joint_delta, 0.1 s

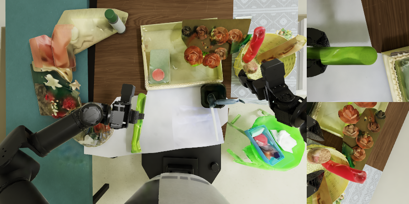R joints -8 -64 22 -126 -72 51 -33, 451 -280 205, 65 7 -76, 34 -91 21, 66. L joints -41 61 -77 -111 124 40 55, 252 202 69, -3 -10 -99, -17 -98 10, 16. Camera 303 -6 934, 2 15 -99, 0 -99 -15

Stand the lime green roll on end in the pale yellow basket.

R518499483488475491466501 L497520514484522494485493
